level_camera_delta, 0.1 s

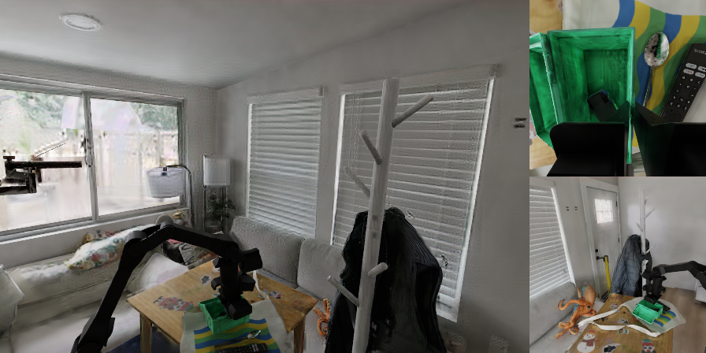R -90 573 775, 4 100 9, 53 5 -84, 1. Camera 653, 1 15 99, 100 -4 0

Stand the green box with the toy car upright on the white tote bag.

R500505499499501500499
